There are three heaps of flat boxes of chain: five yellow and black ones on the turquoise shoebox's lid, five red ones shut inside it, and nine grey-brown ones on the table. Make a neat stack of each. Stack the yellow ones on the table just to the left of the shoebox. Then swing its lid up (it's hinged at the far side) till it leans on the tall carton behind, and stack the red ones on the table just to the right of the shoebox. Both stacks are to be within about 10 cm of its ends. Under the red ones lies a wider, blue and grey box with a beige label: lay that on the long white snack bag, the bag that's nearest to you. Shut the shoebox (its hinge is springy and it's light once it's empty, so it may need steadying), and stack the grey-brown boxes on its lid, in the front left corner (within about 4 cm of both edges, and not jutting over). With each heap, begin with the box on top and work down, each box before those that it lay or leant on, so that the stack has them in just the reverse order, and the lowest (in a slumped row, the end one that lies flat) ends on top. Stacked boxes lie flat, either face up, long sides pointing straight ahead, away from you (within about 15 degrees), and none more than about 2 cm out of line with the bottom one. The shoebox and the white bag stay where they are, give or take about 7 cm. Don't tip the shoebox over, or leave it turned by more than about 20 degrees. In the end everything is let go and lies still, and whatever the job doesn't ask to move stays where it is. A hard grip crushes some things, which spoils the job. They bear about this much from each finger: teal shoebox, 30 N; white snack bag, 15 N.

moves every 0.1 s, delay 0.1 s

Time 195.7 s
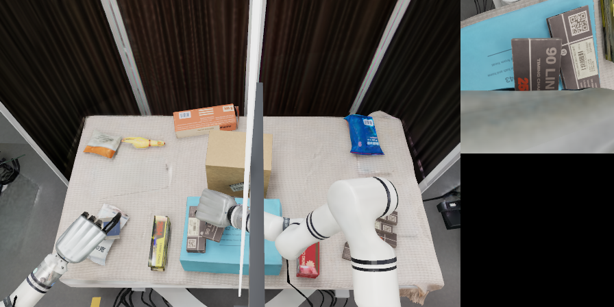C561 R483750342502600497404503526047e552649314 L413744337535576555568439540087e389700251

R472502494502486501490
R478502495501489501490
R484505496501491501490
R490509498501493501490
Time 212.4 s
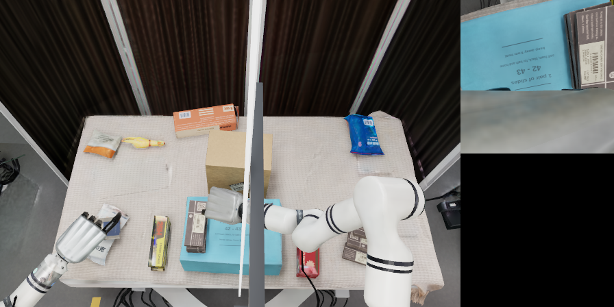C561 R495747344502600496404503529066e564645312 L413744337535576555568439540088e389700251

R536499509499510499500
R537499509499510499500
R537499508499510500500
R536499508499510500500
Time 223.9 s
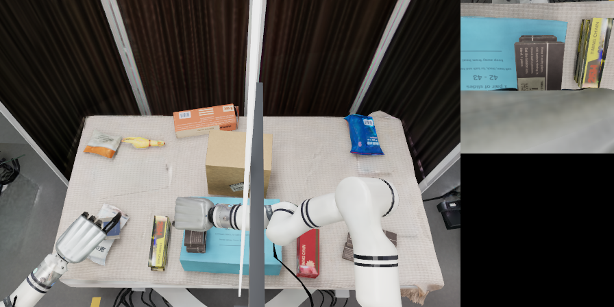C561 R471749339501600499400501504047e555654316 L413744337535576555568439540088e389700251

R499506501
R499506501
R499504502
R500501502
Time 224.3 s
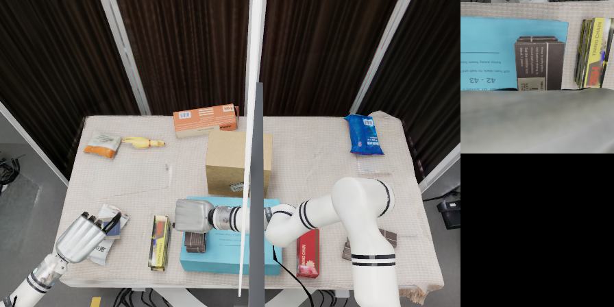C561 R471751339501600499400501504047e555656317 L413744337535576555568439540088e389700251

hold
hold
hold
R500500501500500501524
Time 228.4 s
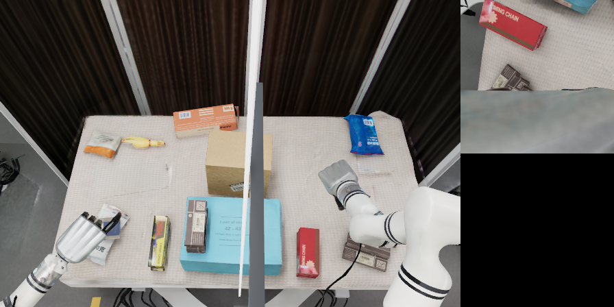C561 R567744355500598481471518594067e576631298 L413744337535576555568439540088e389700251

R535506492498511500500
R536508492498511499500
R535510493498511499500
R534513493499511499500
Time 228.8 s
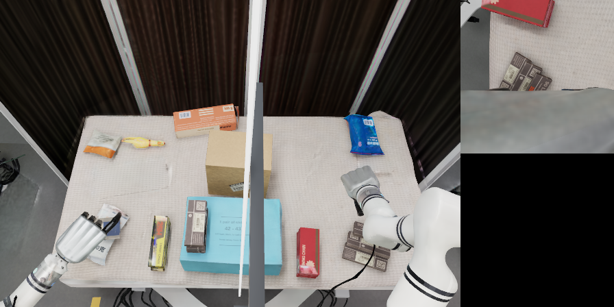C561 R583747351497598478487521597067e580633298 L413744337535576555568439540088e389700251

R533516493499511499500
R531520493498511499500
R529522494498510499500
R525526494498510499500
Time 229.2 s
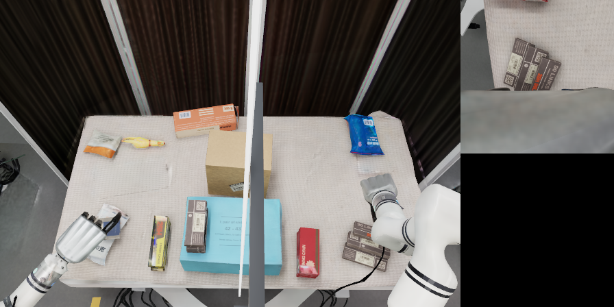C561 R594753349496597477500523597067e582638300 L413744337535576555568439540088e389700251

R523529494498511499500
R518532495498510499500
R516533496498510499500
R510533497498510499500
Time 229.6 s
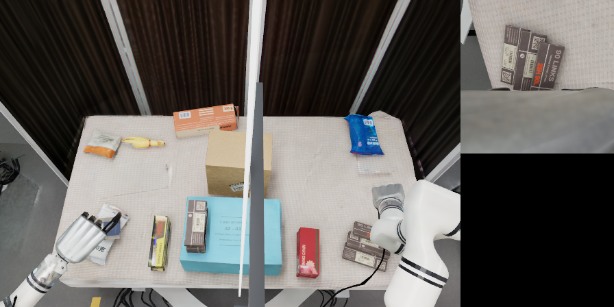C561 R602764347494597476514525596067e582647307 L413744337535576555568439540088e389700251

R506529498499508499500
R503524498499506500500
R502513499500504500500
R501511499500503500500
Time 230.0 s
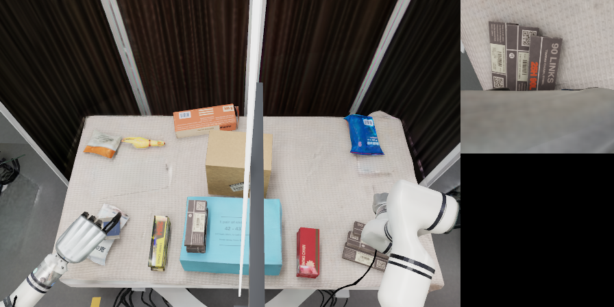C561 R605774347492597475524526594067e580657312 L413744337535576555568439540088e389700251

R500511500500503500500
R500512499499503500500
R499510500499503500500
R499509499
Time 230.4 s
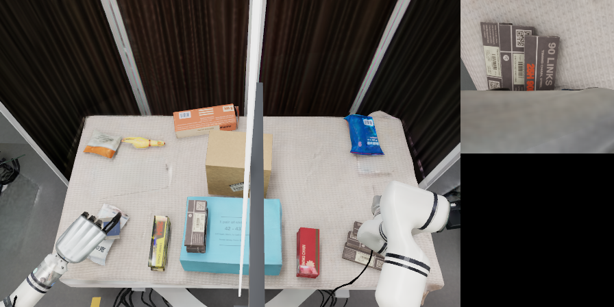C561 R606779347491597475528526592067e579661314 L413744337535576555568439540088e389700251

R499509499499502500500
R500509500500503500500
R500509499
R500505499
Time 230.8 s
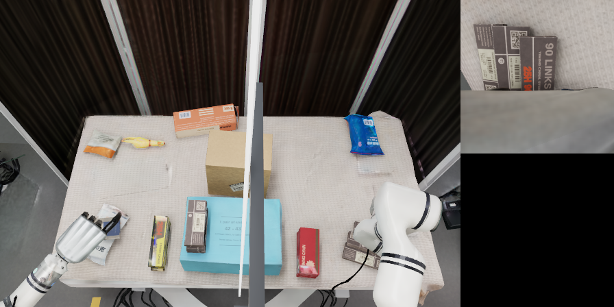C561 R606781347491596475531526591067e578664315 L413744337535576555568439540088e389700251

hold
hold
hold
R498509499
R497518496
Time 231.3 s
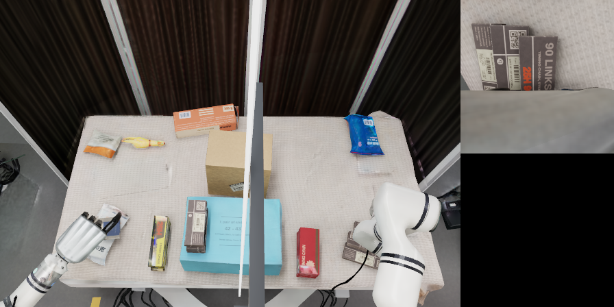C561 R606783347491597476531526591067e578667315 L413744337535576555568439540088e389700251

R496523493
R497522493
R498513496499500500460
R499505498499500500460
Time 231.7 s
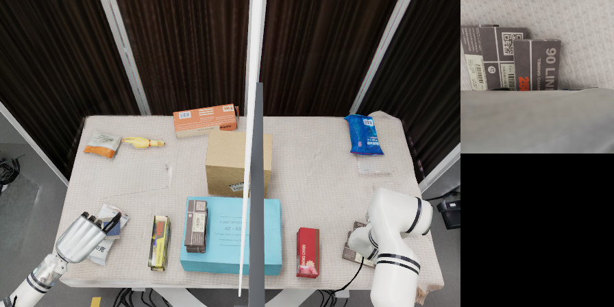C561 R605790345491596475531526591051e578673316 L413744337535576555568439540088e389700251

R499501500500500500481
R499501499500500500487
R499501499500500500487
R499501499499500501487
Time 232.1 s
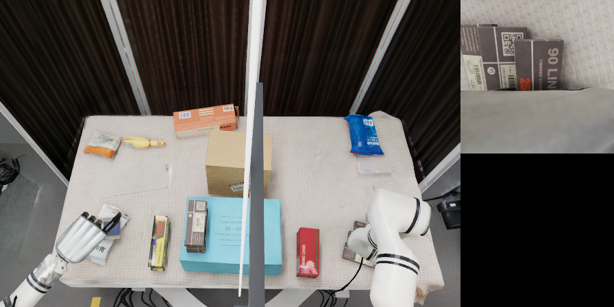C561 R605791345491597475531526591046e578672316 L413744337535576555568439540088e389700251

R499482499
R499464499
R502448504502494500490
R502443504503489500490
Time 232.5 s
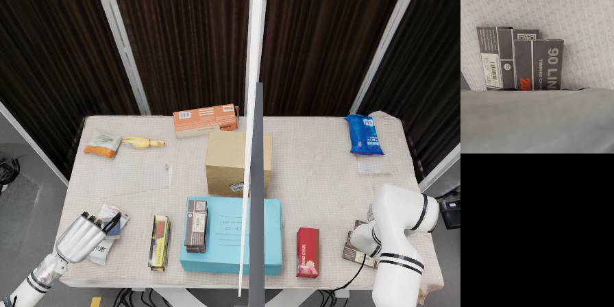C561 R604780344490596474528528592046e579661313 L413744337535576555568439540088e389700251

R496440504503486500490
R490439506504484501490
R484450507504486501490
R483460507503489501490
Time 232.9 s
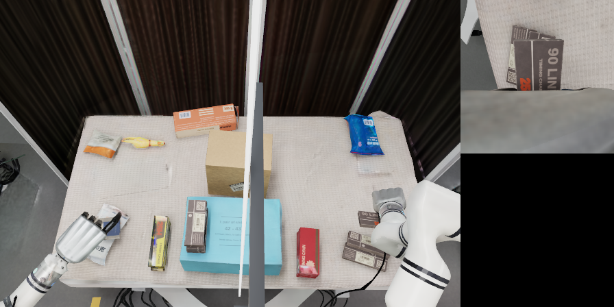C561 R601760345494597476510525596046e583644304 L413744337535576555568439540088e389700251

R477470507502490501490
R475472508502490501490
R471478508502490501490
R469480509503490501490
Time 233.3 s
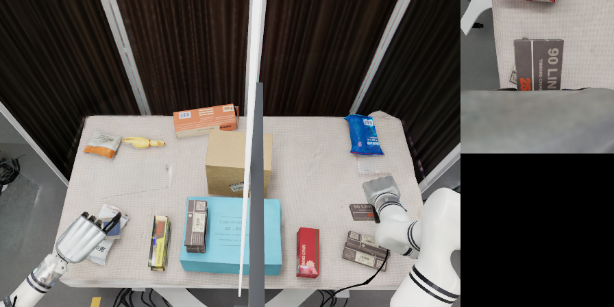C561 R590747348496597477494523597046e582633296 L413744337535576555568439540088e389700251

R466484509502489501490
R465486509502489501490
R476491507502493501490
R476494507502493501490
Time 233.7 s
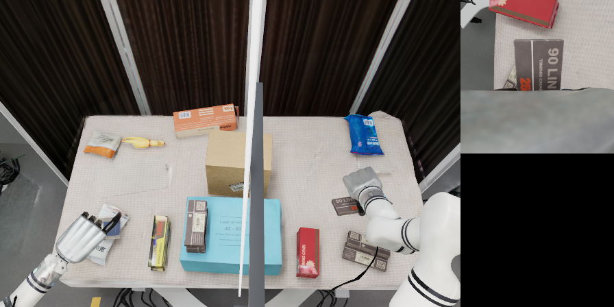C561 R577743350497598479481520596046e579629294 L413744337535576555568439540088e389700251

R470494508502491500490
R463494509502489500490
R463495509502489501490
R464497509502489501490
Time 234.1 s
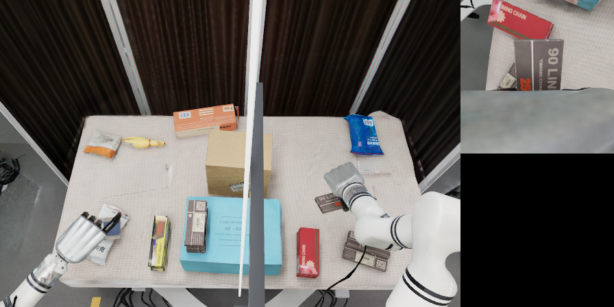C561 R565741353499598480468518593046e575629296 L413744337535576555568439540088e389700251

R464498509502490501490
R463498507502490501490
R463498506503489501490
R463498505503489501490
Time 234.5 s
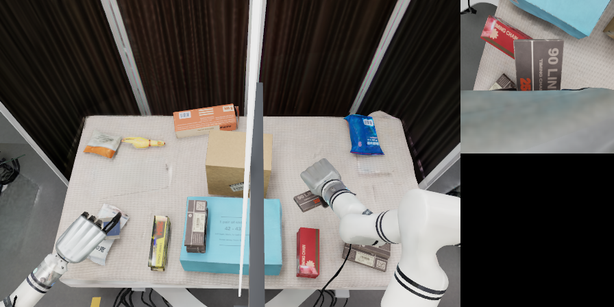C561 R550741355500598482455516588046e571630298 L413744337535576555568439540088e389700251

R463498503502489501490
R462497502502489501490
R463498500503489501490
R463499498503487501490
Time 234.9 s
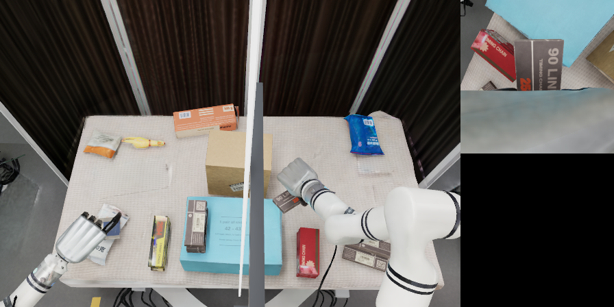C561 R536741356501599485442513580046e568631301 L413744337535576555568439540088e389700251

R463498497503486501490
R468498497502487501490
R468499496502488501490
R466499495503487501490
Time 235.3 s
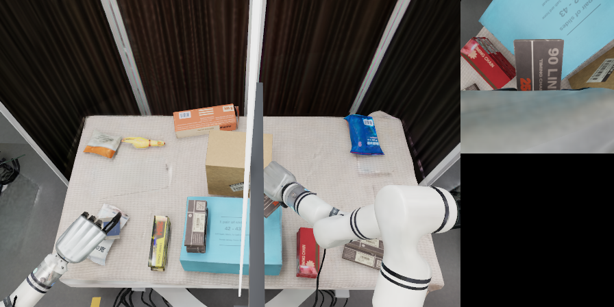C561 R522741354502599487428511569046e565633303 L413744337535576555568439540088e389700251

R464499493503486501490
R464497493503486502490
R464498492503486502490
R464499491502486502490
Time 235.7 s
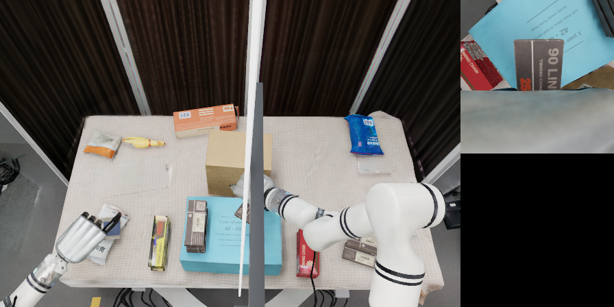C561 R509741351503600491417507556046e563635306 L413744337535576555568439540088e389700251

R465500490502486501490
R465499491503486501490
R464499490503485502490
R464498490503485502490
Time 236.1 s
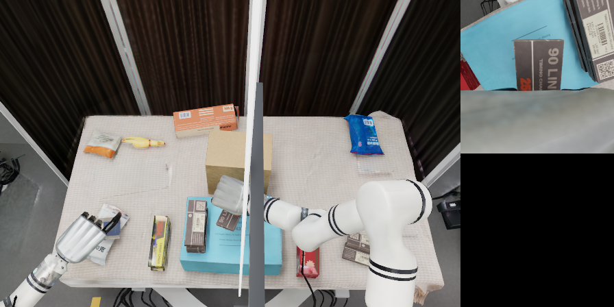C561 R493741346502600495407504535046e560639309 L413744337535576555568439540088e389700251

R465500491502486501490
R465500491502487501490
R466500491502487502490
R471500492502489502490
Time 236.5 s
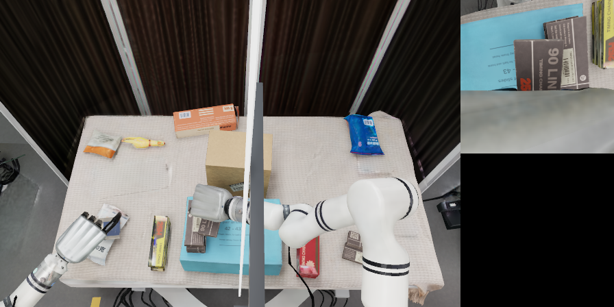C561 R480741342501600498401502517046e557643312 L413744337535576555568439540088e389700251

R478500495502491501490
R484504496501493501490
R488507498501494501490
R492509498501496501490
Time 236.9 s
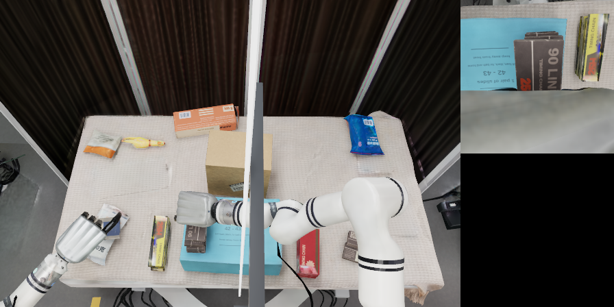C561 R473743340500600500400500506046e556648314 L413744337535576555568439540088e389700251

R494505500
R497504501
R499505503
R499506502
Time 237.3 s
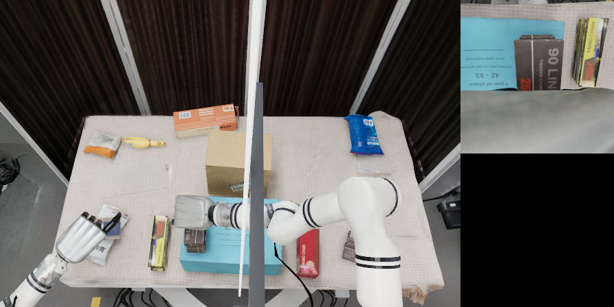C561 R471746339500600500400500504046e556651315 L413744337535576555568439540088e389700251

R499506502
R499506502
R500504502
R500501503
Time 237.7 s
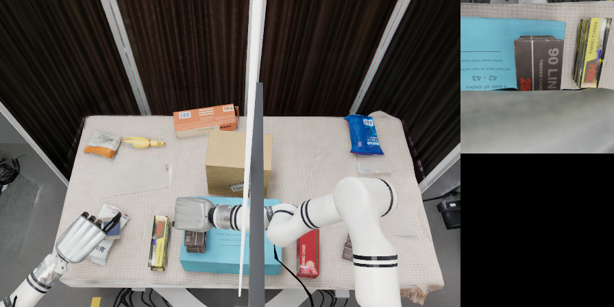C561 R471748339500600500400500504046e555653316 L413744337535576555568439540088e389700251

R501500503
R501500502
hold
hold
R500500501500499500525
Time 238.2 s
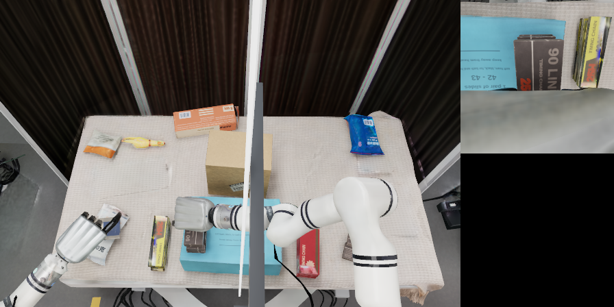C561 R471748340499600500400499504046e555654316 L413744337535576555568439540088e389700251

R500500501500499500525
R500500501500500500515
R500500500500500500505
R499499499
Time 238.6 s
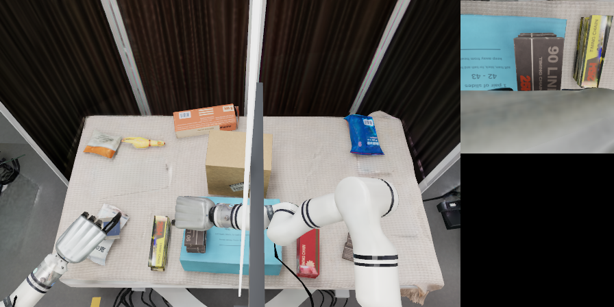C561 R471748340499600500400499504060e556653316 L413744337535576555568439540088e389700251

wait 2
R501484500500502499510
R502469501499504499510
R513473510499508500507
R526488515499511499500
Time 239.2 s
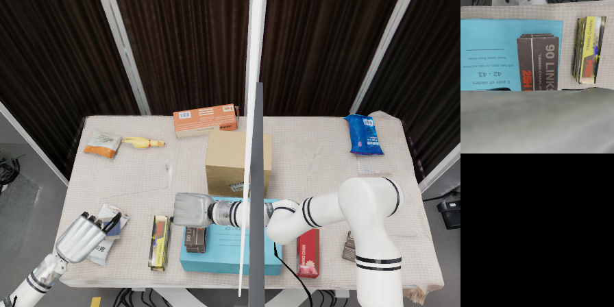C561 R473740341500600499400500509067e556647313 L413744337535576555568439540088e389700251

R534497518498513498500
R532497519499514499500
R532498519499514499500
R532498518498513498500
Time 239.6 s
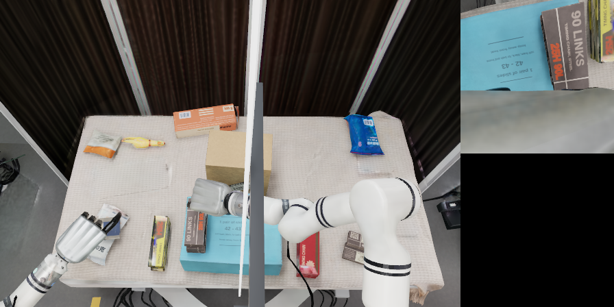C561 R486739348502600496404503528067e559641310 L413744337535576555568439540088e389700251

R533498519498513499500
R533499518498514499500
R534500518498514499500
R532499518499514499500
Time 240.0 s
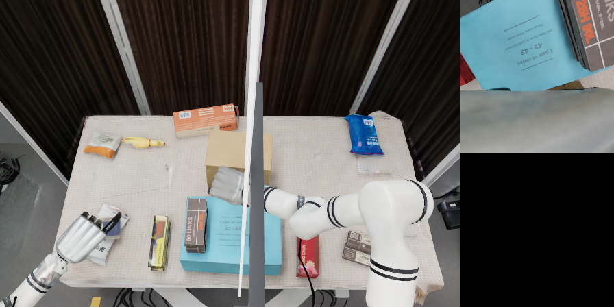C561 R497739354502600493410505543067e561638308 L413744337535576555568439540088e389700251

R532499518499514499500
R533499518498514498500
R533499518498514498500
R533499517498513499500
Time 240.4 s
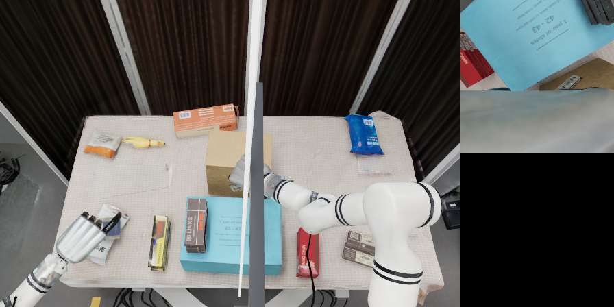C561 R510739360503599490420508559067e562635306 L413744337535576555568439540088e389700251

R534500515498513499500
R536500514498514498500
R536500511498514498500
R535498510499514499500
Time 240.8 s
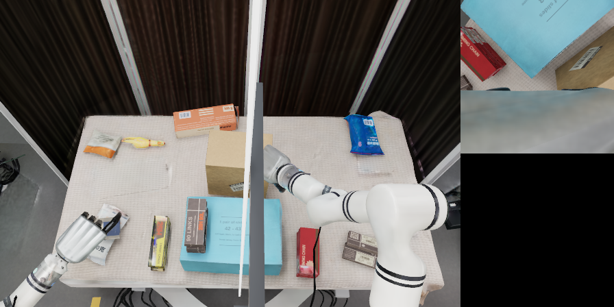C561 R524739366503599487432512573067e563633304 L413744337535576555568439540088e389700251

R537499507499513499500
R537499505499512499500
R530500503499509499500
R531500498498509499500
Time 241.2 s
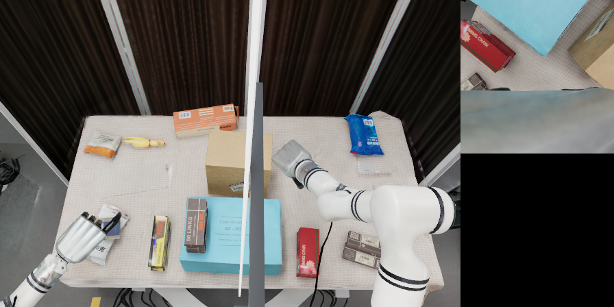C561 R539739368502599485447514584067e565631302 L413744337535576555568439540088e389700251

R535501493498510499500
R538500493498510499500
R536500490499510499500
R535500486499511499500
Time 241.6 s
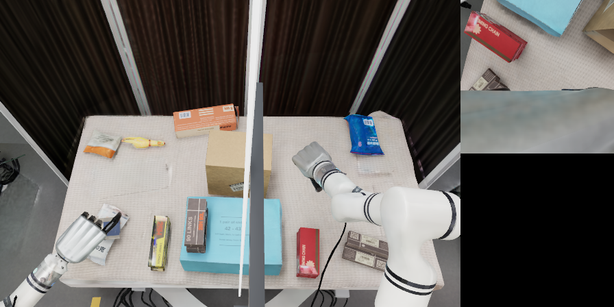C561 R553739365501598482458516589067e567630299 L413744337535576555568439540088e389700251

R522501490499507500500
R521499491499506500500
R527500487499508499500
R534503483499511499500
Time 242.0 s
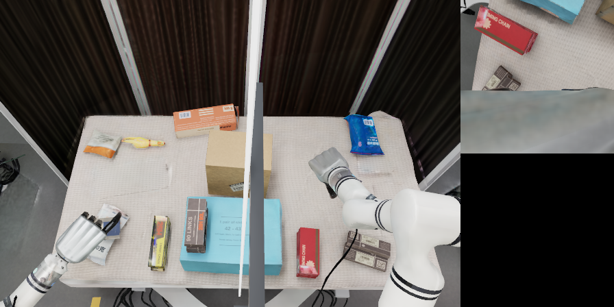C561 R563739360499598480468519593067e570628297 L413744337535576555568439540088e389700251

R533505483499510499500
R533507483499510499500
R533508483499511499500
R532511483499511499500
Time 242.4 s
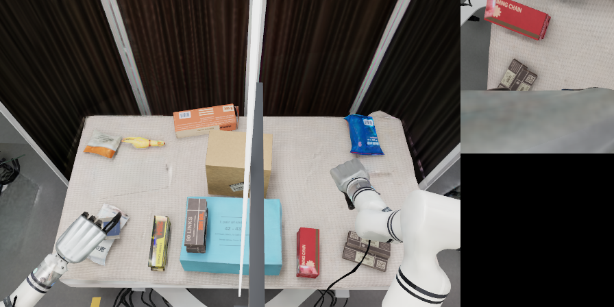C561 R575742353498598479481520596067e573628296 L413744337535576555568439540088e389700251

R532513484499511499500
R530517484498510499500
R529520484498510499500
R526524485498510499500
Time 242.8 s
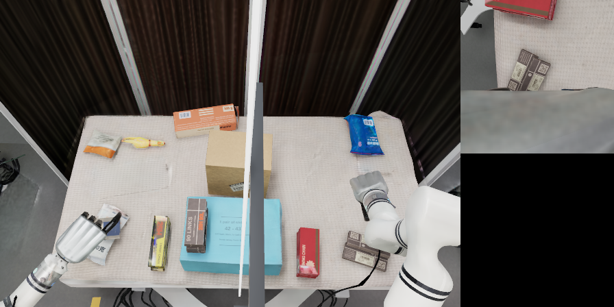C561 R587748347496597478495522597067e576633299 L413744337535576555568439540088e389700251

R525526486498510499500
R522529488498510499500
R519531490499510498500
R514533491498510498500
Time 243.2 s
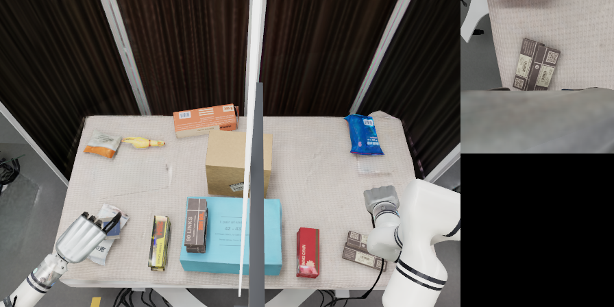C561 R595759342494597476509524597067e578642305 L413744337535576555568439540088e389700251

R512535492498510499500
R506521496499505500500
R504520497499505499500
R504521500500506499500
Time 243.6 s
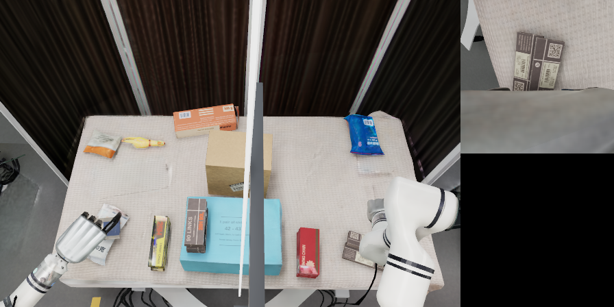C561 R598768340493597475518526595067e577651311 L413744337535576555568439540088e389700251

R503524497499506500500
R503513498499504500500
R501510499499503499500
R501511500500503499500
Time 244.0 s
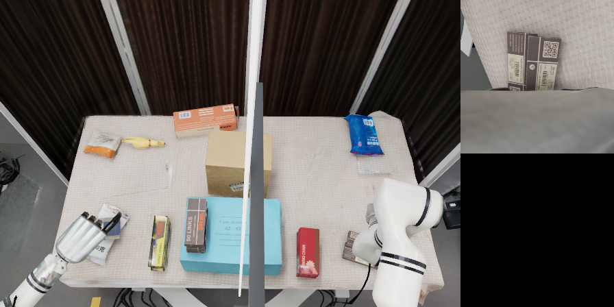C561 R600775339492596475526527593067e575658315 L413744337535576555568439540088e389700251

R499512500500502500500
R501510500500503500500
R501508499
R500508499499502500500
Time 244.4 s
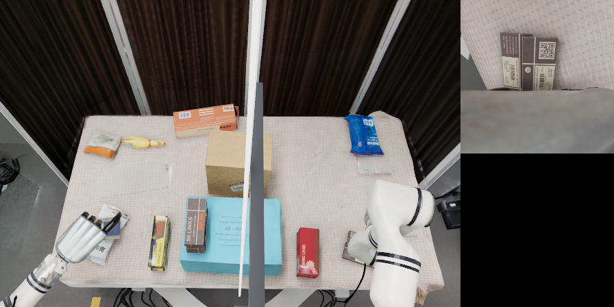C561 R599779340491596475528527592067e574662316 L413744337535576555568439540088e389700251

R501508499
R501508499500502500500
R501506498
R500502500
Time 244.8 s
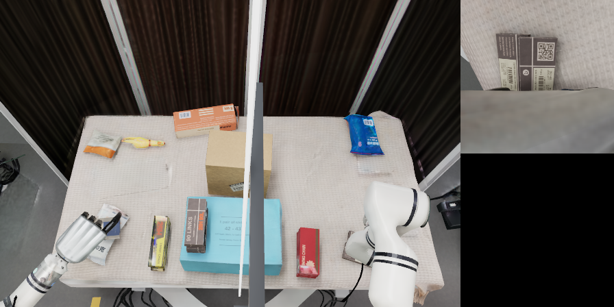C561 R600782339490596474530527591067e573664317 L413744337535576555568439540088e389700251

R501500501
hold
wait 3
R499509498
R499518495
